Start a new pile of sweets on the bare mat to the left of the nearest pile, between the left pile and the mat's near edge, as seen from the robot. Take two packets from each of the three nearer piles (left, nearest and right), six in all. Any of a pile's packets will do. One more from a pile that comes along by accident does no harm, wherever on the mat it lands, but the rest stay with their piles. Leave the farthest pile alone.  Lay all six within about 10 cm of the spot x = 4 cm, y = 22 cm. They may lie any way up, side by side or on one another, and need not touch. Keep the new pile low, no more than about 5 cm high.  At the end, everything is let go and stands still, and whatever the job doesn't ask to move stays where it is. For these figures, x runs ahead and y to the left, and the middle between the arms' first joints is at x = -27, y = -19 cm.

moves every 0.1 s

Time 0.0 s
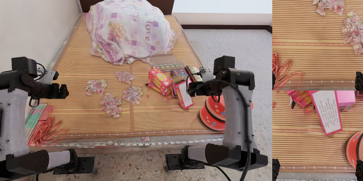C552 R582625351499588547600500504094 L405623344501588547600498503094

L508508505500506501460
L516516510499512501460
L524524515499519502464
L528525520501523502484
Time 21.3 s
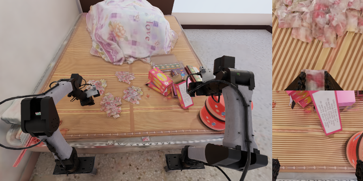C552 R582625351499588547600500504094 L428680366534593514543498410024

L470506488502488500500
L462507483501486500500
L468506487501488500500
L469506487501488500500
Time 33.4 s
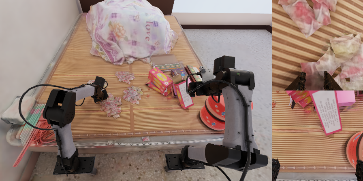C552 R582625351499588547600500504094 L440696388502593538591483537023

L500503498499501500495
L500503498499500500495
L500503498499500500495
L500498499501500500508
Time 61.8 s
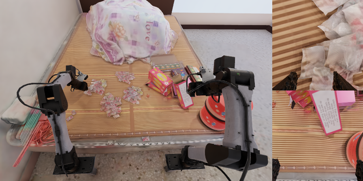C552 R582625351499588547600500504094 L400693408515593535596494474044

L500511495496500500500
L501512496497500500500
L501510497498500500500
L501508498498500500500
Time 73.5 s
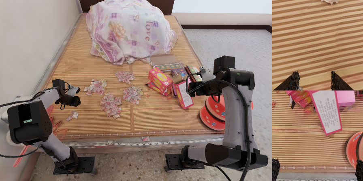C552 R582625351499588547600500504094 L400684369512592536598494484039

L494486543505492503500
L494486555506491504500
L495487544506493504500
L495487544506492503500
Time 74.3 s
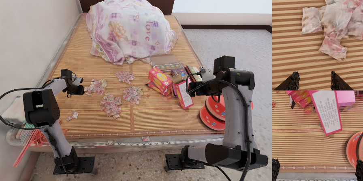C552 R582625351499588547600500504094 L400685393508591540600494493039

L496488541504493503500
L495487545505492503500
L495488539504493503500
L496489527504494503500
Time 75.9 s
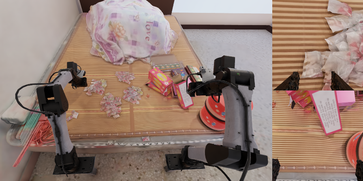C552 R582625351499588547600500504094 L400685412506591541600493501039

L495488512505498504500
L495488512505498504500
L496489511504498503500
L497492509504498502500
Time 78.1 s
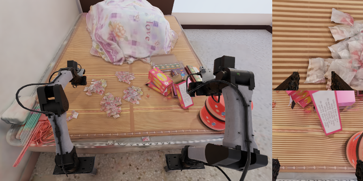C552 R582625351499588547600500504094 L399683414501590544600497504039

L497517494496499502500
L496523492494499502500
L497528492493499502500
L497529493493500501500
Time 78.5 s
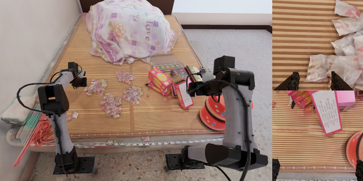C552 R582625351499588547600500504094 L398688413500591541600498504039

L498527494494500501500
L499524494495500500500
L498517496496500501500
L498512498
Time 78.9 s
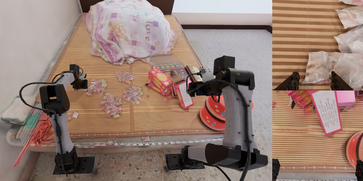C552 R582625351499588547600500504094 L398692411500593537600498505039

L498510498
L498508499
L499508499
L499508499
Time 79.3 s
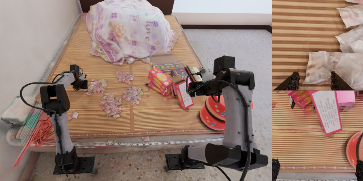C552 R582625351499588547600500504094 L398693411500593537600498505039

L499507499
L499504499
L499505499499500500500
L500507499498500500500
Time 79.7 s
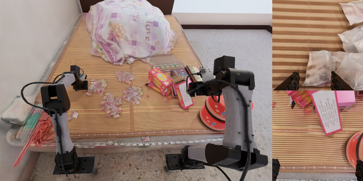C552 R582625351499588547600500504094 L398695411500594535600498505039

L500510498
L500511498498500499500
L500506499
L500505499
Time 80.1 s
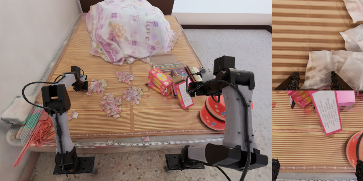C552 R582625351499588547600500504094 L398697411500594534600499505039

L500505498498500499495
L500505498498500499495
L500505498498500499495
L501505498498500499495
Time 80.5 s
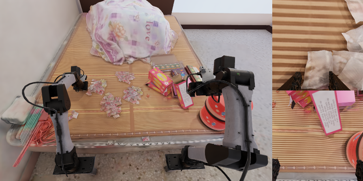C552 R582625351499588547600500504094 L398697411499594534600500505033

L501505498499500499495
L502505498498501499495
L502505497498501498495
L502505497498501498495
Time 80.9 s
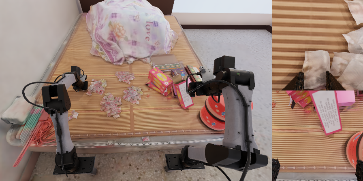C552 R582625351499588547600500504094 L397697411498594534600500505027

L502505497498501498495
L503505497498501498495
L503505497498501498495
L503500497499501499508
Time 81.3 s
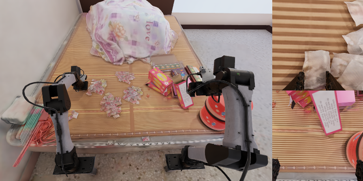C552 R582625351499588547600500504094 L397697411498594535600500505027

L503495498500501499500
L502488499502501499500
L501480500503500499500
L501470502505501500500
L501461503507501500500
L501455504508501500500
L501450505510501500500
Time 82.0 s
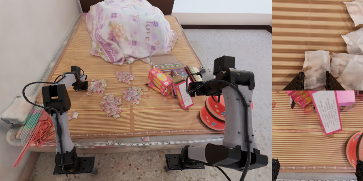C552 R582625351499588547600500504094 L398697411499594535600499505027

L500448505510500501500
L500446505510500501500
L499449504510500501500
L499454503509500501500
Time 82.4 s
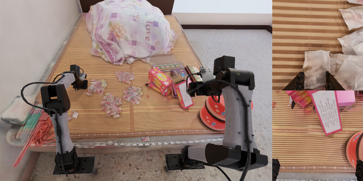C552 R582625351499588547600500504094 L398694412499593537600499505027

L499457502508500501500
L500459502508500501500
L499460502507500501500
L499460502507500501500
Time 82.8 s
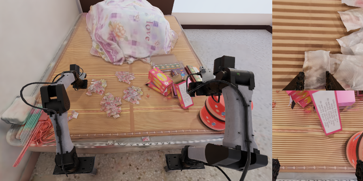C552 R582625351499588547600500504094 L398692412499592538600499505027

L499462502507500501500
L500469502506500501500
L500481501504500501500
L500494499
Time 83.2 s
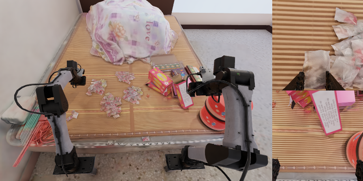C552 R582625351499588547600500504094 L398682413498590544600500505027

L500504498
L500506498
L500504500
L499502501
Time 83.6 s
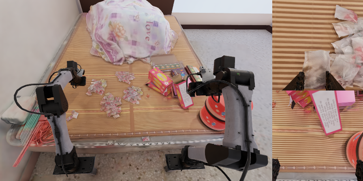C552 R582625351499588547600500504094 L398683413498590544600500505027

L499502501
L499502501
L499502501
L499502501
L499502501
L499502501
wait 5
L499501490
L499500479499500500500
L498497466
L497481465503499500500
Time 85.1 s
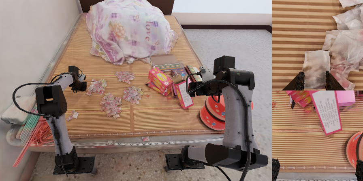C552 R582625351499588547600500504094 L399690402500594535600499504027

L494470473507499501500
L491469475509498501500
L491476472508498501500
L492483466505498500500
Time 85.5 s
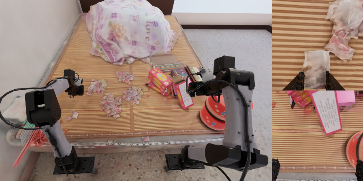C552 R582625351499588547600500504094 L399686389499593536600499506027

L493484465505499500500
L493483466505499500500
L494483465505499500500
L495486465505499500500
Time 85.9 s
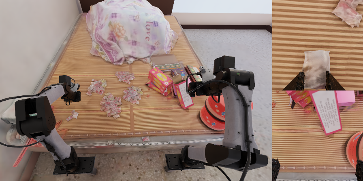C552 R582625351499588547600500504094 L397685375497593535600500508027

L496491465505499499500
L496494465504500499500
L498493480504500499500
L499499488505501499500
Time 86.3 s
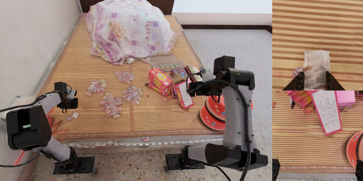C552 R582625351499588547600500504094 L396685363497594535600500510027

L500505492505501499500
L499511489504500499500
L498508492504500499500
L498501499506500499500
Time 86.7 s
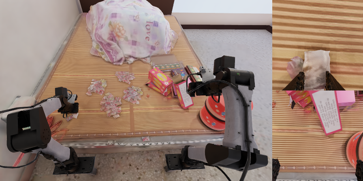C552 R582625351499588547600500504094 L397692357497595533599499510027

L498498504507501499500
L499497507507501499500
L499498507506501499500
L500500507506500499500
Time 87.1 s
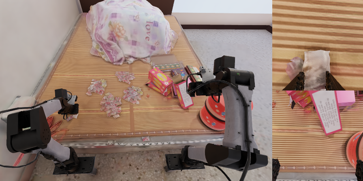C552 R582625351499588547600500504094 L396693358497594535600500510027

L500503505505500499500
L500505505504500499500
L500503504503500499500
L500502502502500498514
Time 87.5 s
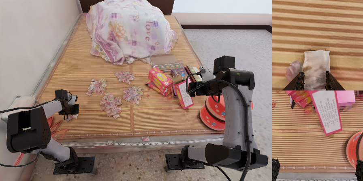C552 R582625351499588547600500504094 L396694358496593538600500510029

L500502502501500498513
L501502501501500498507
L501502501
L501502501
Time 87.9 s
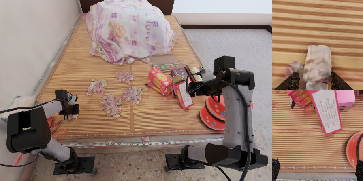C552 R582625351499588547600500504094 L396694359497592538600500510039

L501502501
L500501501
hold
hold
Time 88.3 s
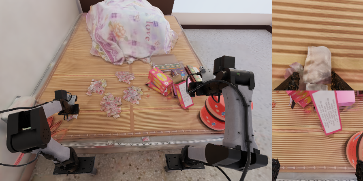C552 R582625351499588547600500504094 L396694359498592539600498510039

hold
L500491500
L500481500
L497464497
L494447493
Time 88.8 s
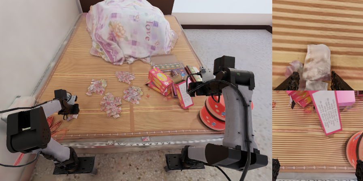C552 R582625351499588547600500504094 L396692358498593538599498510039

L486433486502501501500
L482429477
L480437465500503500500
L480444459498505499500
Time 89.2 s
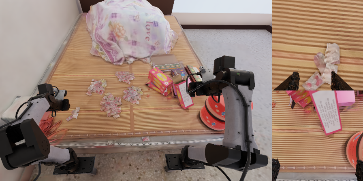C552 R582625351499588547600500504094 L387672354496590543599499512039

L483450457497506499500
L485451458498507499500
L492457464498507499500
L497463469499507499500
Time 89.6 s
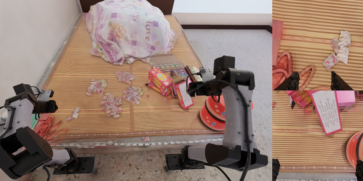C552 R582625351499588547600500504094 L378661344496590542599499511039

L505474479499507498500
L509482486499506498500
L511486491499504499500
L509486493
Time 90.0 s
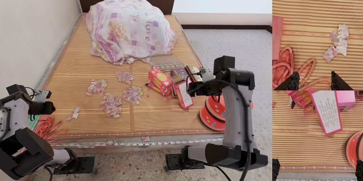C552 R582625351499588547600500504094 L378659341499591541600498507039

L507485495
L507485496
L506486497
L505491497
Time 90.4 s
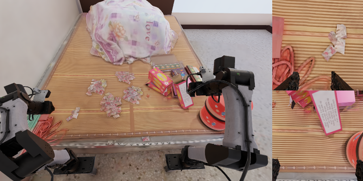C552 R582625351499588547600500504094 L379655340499591542600498506039

L503497498
hold
hold
hold
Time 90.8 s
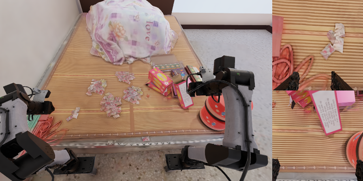C552 R582625351499588547600500504094 L380655339499591541600498506039

hold
R492506505500499500460
R483511510500497500460
R474518517500496500465
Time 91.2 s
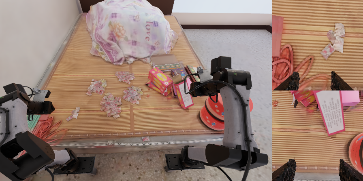C552 R578627352497589546600500507051 L380655339499591541600498506039

R470521522501496501485
R474519524502498500492
R474520526502499500500
R473521529502499500500
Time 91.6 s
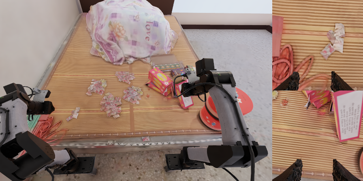C552 R568633357493589545599501514040 L380655339499591541600498506039

R471523529502498501500
R470524530502498501500
R470523530502498500500
R469523530503498500500
